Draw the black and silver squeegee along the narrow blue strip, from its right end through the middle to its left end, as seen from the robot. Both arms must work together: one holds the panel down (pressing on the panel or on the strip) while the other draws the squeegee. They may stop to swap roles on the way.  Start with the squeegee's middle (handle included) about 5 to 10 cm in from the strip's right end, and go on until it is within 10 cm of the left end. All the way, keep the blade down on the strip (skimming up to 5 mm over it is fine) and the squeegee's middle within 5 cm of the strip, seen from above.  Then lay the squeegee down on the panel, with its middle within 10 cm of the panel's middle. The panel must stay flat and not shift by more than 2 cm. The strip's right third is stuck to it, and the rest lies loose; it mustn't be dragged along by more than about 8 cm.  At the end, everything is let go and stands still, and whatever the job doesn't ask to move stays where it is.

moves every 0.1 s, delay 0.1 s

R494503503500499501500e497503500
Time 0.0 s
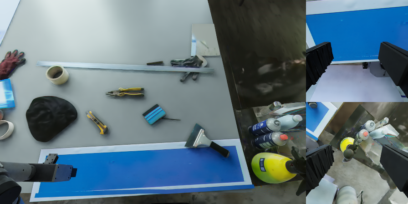C566 R641616251501596528575481563072e675604226 L421654244499600499600501498072e413637207

R479512511500498503500e490510501 L502500501
R460525521499496506500e480521502 L502500501
R443537527498493508500e471530500
R430546528499492508500e463535498
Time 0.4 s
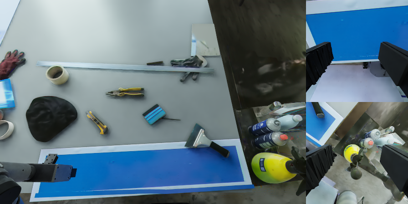C566 R628623258493596528573486567072e669610226 L420654244499600499600501498072e413637207

R423553525500492507500e458538493
R420557519501491506500e456538488
R422557512502490504500e456535484
R428553505503490503500e459531482
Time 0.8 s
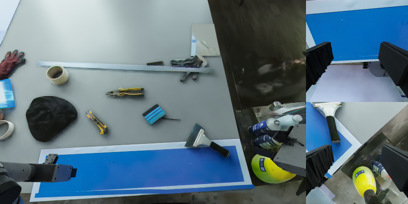C566 R595645269480594528565491575072e652625222 L421654244499600499600501498072e413637207

R437544499503491502500e465525482
R452533496503493501500e473517485
R471519496502495500500e484510491
R490507498e494503497
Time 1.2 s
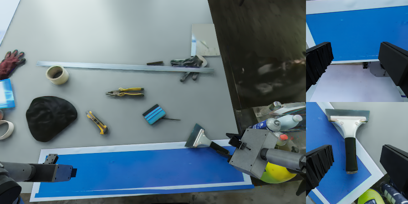C566 R571662269474592530556489582072e639634216 L421654244499600499600501498072e413637207

hold
hold
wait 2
R500505500498500499500
R500511500495500499500
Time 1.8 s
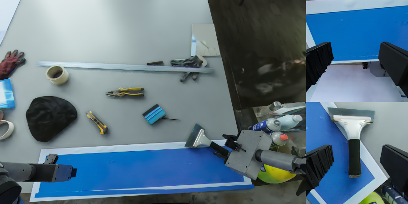C566 R570664268475592529555489583072e637635215 L421654244499600499600501498072e413637207

R499513501494499498500
R499513500494499498500
R499512500494499498500
R500512500494499498500
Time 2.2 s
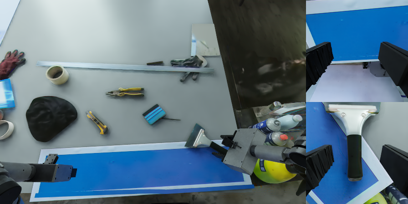C566 R570669269477595520554495584072e635634216 L421654244499600499600501498072e413637207

R499512501495499498495e488501499
R499512501496499499495e488502497
R498512500497500500483
R499513500499500500484
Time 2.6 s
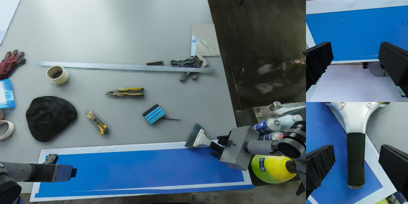C566 R570674269479597513552499585063e631634216 L421654244499600499600501498072e413637207

R500507500500500500460
R501502500500500500460
R500500500500500500471
R500500500500500500472
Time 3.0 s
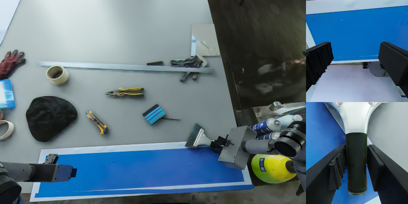C566 R569676269479597513552500585029e631635216 L421654244499600499600501498072e413637207

R500500500500500500472
R500500500500500500472
R500491500
R500482500
R500477495500506500490
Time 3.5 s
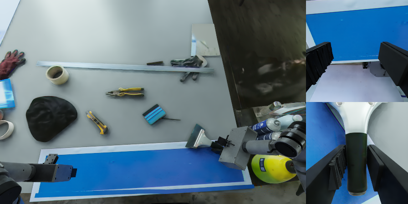C566 R570675268480597512552500585029e631635216 L421654244499600499600501498072e413637207

R499474491500511500490
R499474486500515500490e483502495
R500473483501518500490e480504493
R499473481501518501490
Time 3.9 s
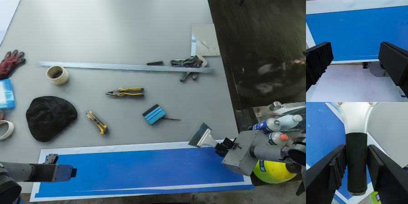C566 R570664264483597516567500574029e626634216 L421654244499600499600501498072e413637207

R499474481501518501490
R499474481500518501490
R499474481500518500490
R498484490501510500490
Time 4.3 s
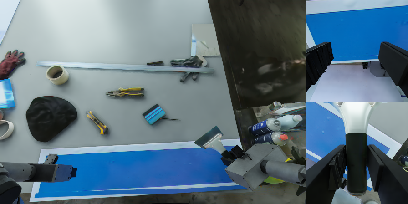C566 R571653255488597520585500552029e619634215 L421654244499600499600501498072e413637207

R498495498
R500500500
hold
Re500500500
R500501500499502500490e500500500
R499502499499505500490e499500500
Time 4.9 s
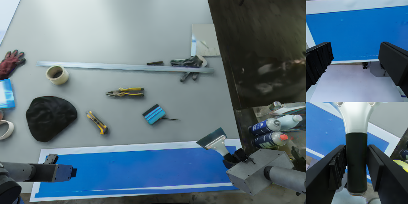C566 R571651253489597521588500547029e616633215 L421654244499600499600501498072e413637207

R499503497498507501490e499500499
R500504496497509501490e499501499
R499506495497512500490e498501499
R499506495497514500490e498501499
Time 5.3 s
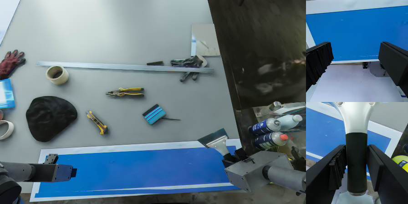C566 R570652252490598520593502536029e616633215 L421654244499600499600501498072e413637207

R499507494497515500490e498501499
R499508494497516500490e498501498
R499508493497517500490e497501498
R499508492496519500490e497501498
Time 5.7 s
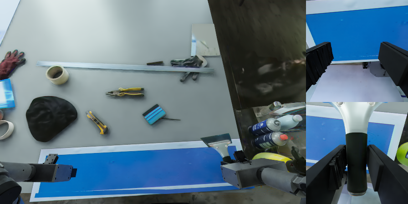C566 R570655250494598517599504513029e615633215 L421654244499600499600501498072e413637207

R499509492496520500490e497501498
R500509492497521499490e497501498
R500509492498522499490e497501498
R500510491498523499490e497501498
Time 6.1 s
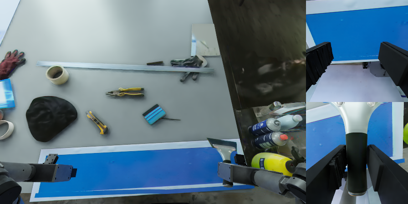C566 R570659247499599513598503481029e614634214 L421654244499600499600501498072e413637207

R500510491498523498490e497501498
R500509491498523498490e496501498
R501509491499523498490e497501497
R501509492499522498490e497501498
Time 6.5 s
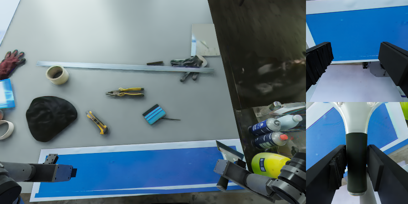C566 R570663243506599510586500448029e613634213 L421654244499600499600501498072e413637207

R501509492500522497490e497501498
R501508492500522497490e497501498
R501507492501521497490e497501498
R501507492501521497490e497501498
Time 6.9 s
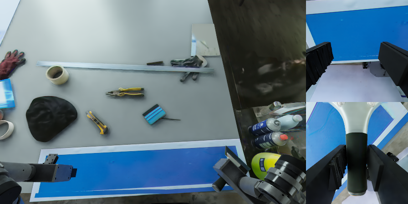C566 R570666239512599507564497423029e612635212 L421654244499600499600501498072e413637207

R501507492501520497490e498501497
R502506493502518497490e498501498
R502506494502517497490e499501498
R502505494502516498490e498501498
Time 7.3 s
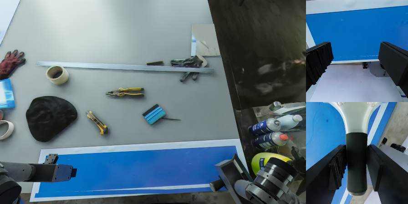C566 R571669236518598504538497408029e611635211 L421654244499600499600501498072e413637207

R502504495502514498490e498501498
R501504496502512498490e498500499
R501504496501510498490e498500499
R501503497501508498490e499500499
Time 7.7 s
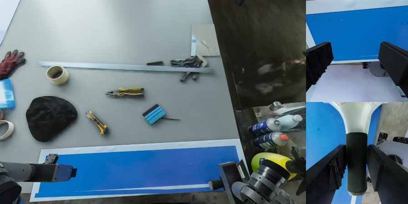C566 R572671235522598503519499402029e610635210 L421654244499600499600501498072e413637207

R501502498501506499490e499500499
R501501499501503499490e500500500
Re500500500
hold
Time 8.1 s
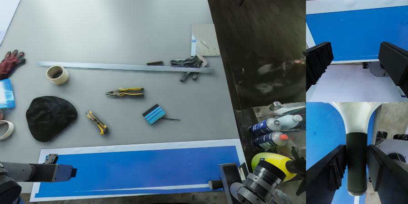C566 R572672234524597503512500401029e610636210 L421654244499600499600501498072e413637207

hold
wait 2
R499504499
R499507499
R500508500499501501490
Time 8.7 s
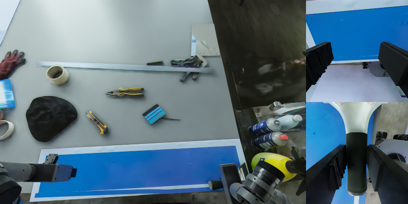C566 R572672234524597503512500401029e610636210 L421654244499600499600501498072e413637207

R500509500
R500507499
R501505499
R501502500500500499526
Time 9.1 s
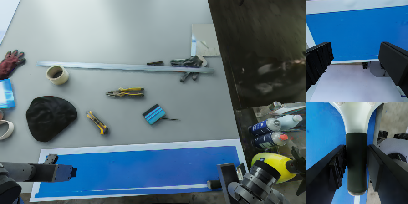C566 R572675234523597502512500401029e610637208 L421654244499600499600501498072e413637207

R500501500500500499526e496502495
R499500500500500500515e497502495
hold
hold
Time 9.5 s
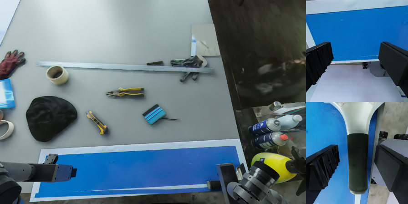C566 R572676234524597503512500401054e610637207 L421654244499600499600501498072e413637207

hold
R500488500
R500476500
R500472503501500501482
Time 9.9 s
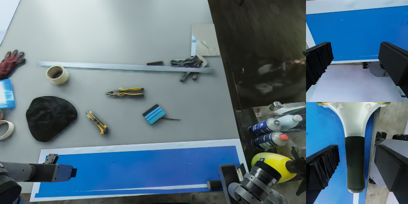C566 R572673233525597502511499401054e609636208 L421654244499600499600501498072e413637207

R500472505501500501482
R503472512500500500460
R505473519500500500462
R506475522500500500487
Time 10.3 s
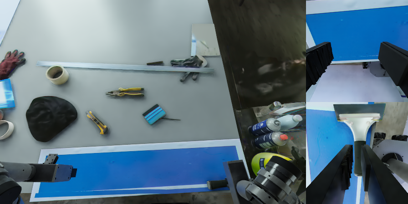C566 R573661236524597502512499401006e606631214 L421654244499600499600501498072e413637207

R507476521
R504485512e496493505
R500496503
hold
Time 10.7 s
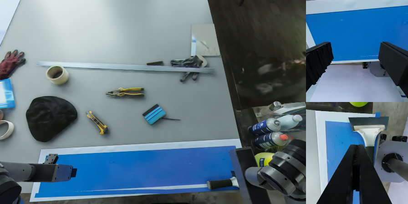C566 R575653243524597502511499401000e606626219 L421654244499600499600501498072e413637207

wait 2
R500504503501499502500e504503499
R500515511502497506500e513509496
R501527521502494510500e524516492
R504535528504492514500e534521487
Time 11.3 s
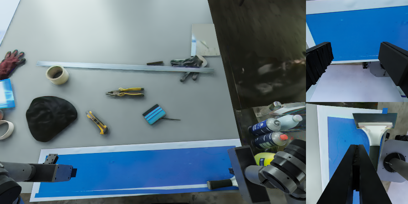C566 R575658247517598505516503401000e609629218 L421654244499600499600501498072e413637207

R508537533506492515500e542523483
R513535533508493515500e545522480
R516528531510495514500e545519478
R518521527510496511500e540515478
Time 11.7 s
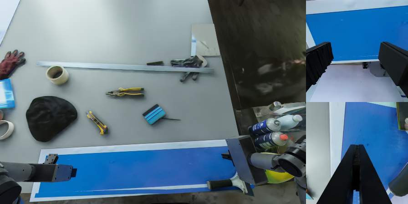C566 R577671261493598517525518405000e625637211 L421654244499600499600501498072e413637207

R517514521508497507500e531510482
R512508512505498504500e519505489
R506503504e508502495
R502501500
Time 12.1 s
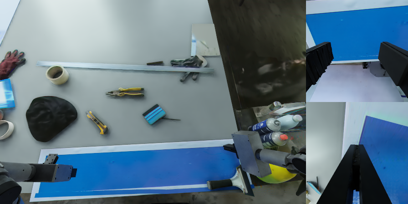C566 R582676269483595527527531409000e637641205 L421654244499600499600501498072e413637207

hold
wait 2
L502500502e500500501
L507501507502502499500e501500501
L515502513504505499500e502500501
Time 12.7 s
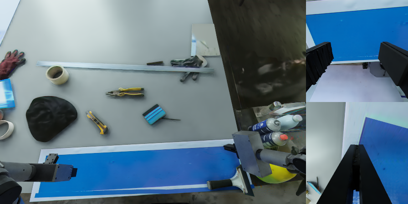C566 R582676269482595527527531409000e637641205 L421654245500600500600500498072e413637207

L523504518505508498500e503499502
L531505523506510497500e505499502
L539505526508512497500e506499503
L546506528509513496500e507499503
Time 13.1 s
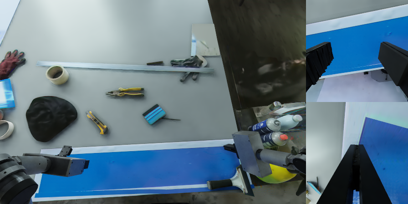C566 R582676269482595527527531409000e637641205 L433656254504600508599497485072e414637208

L554507527510515495500e508499503
L562506525510517495500e508499503
L568506522510518494500e509498504
L574506519511518493500e510499503
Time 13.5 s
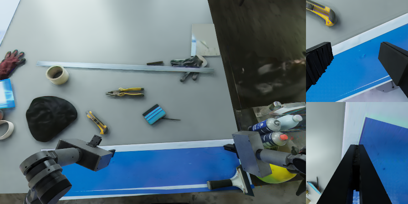C566 R582676269482595527527531409000e637641205 L457659266516596521592493462072e418637209

L578506512511519492500e511499503
L581506505511520492500e511499503
L583506499511520492500e512499503
L583505491510520491500e513499503
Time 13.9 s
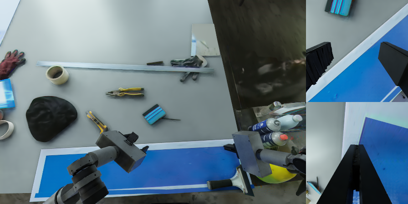C566 R582676269482595527527531409000e637641205 L491661271535589530576492436072e422636210

L581504484509520490500e513499502
L578504478509519490500e513499502
L573504473509518491500e512498502
L568504468508518491500e512498502
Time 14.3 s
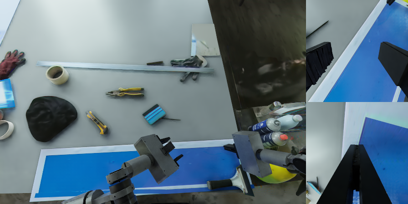C566 R582676269482595527527531409000e637641205 L526662264557577529554492416072e427636211

L562503465507517491500e512499501
L555503464506515491500e511499500
L548503464505514491500e510499500
L540503465505513492500e509500500
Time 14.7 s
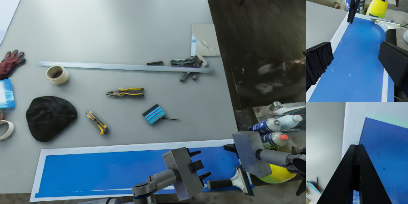C566 R582676269482595527527531409000e637641205 L552663250573565521531496405072e432635212

L533502468504511493500e508499500
L527501471503509495500e508499500
L521501477503507496500e507500500
L514501483502505496500e504500499
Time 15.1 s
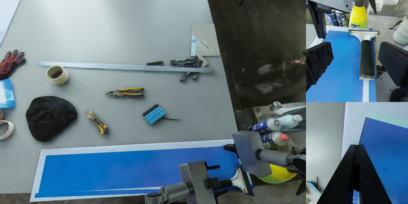C566 R582676269482595527527531409000e637641205 L566663237582556512516499401072e435635212

L507501490501503498500e502500500
L502501496e501500500
L500500500
L500500500
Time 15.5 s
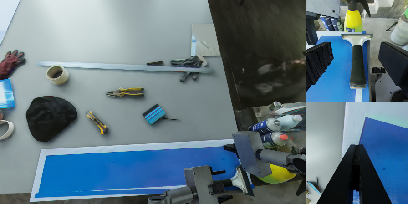C566 R582676269482595527527531409000e637641205 L569663234584553510512500401072e436635212

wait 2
R500502500 L502505500
R500503500 L504510500
R500502499 L503507500
R500502500 L503507499
R500503500 L504508499
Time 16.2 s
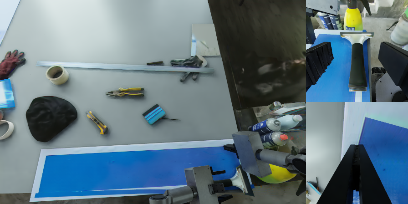C566 R582677269482595527527531409000e637642204 L570666234584554510512500401072e437635211

R500503500 L503508499
R500502500 L503507500
R500502499 L503507500
R500502499 L503506499
